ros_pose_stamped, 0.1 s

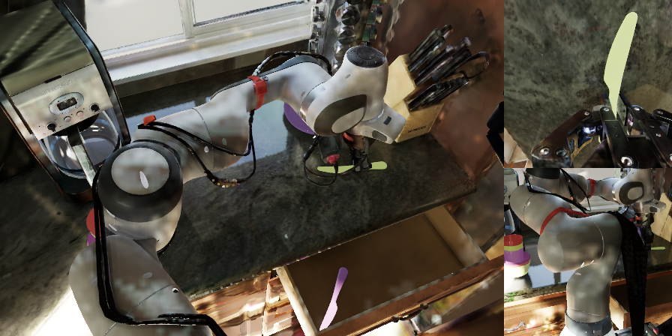R 466 -453 217, -3 -16 -99, 98 -22 1, 15. Camera -6 -8 1007, 56 -20 -80, -33 -94 0
pose: {position: {x: 0.4659, y: -0.4526, z: 0.2173}, orientation: {x: 0.778, y: 0.622, z: -0.063, w: 0.054}}
gripper: {position: 0.0153}

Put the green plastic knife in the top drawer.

pose: {position: {x: 0.4639, y: -0.4493, z: 0.2483}, orientation: {x: 0.779, y: 0.622, z: -0.064, w: 0.047}}
gripper: {position: 0.0001}
